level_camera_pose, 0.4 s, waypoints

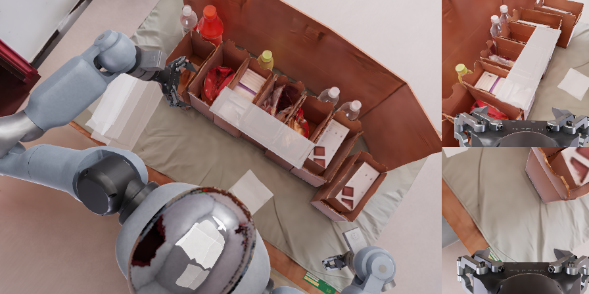R 377 1296 -100, 0 100 0, 93 0 36, 103. L -80 1125 393, 59 81 -4, -17 7 -98, 103. Camera 1472, 0 98 19, 100 0 0
R594824225500600500593500536103 L480781348559581496483507402103

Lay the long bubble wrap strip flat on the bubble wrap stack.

R594824225500600501593499536103 L486783350531592475432503427103
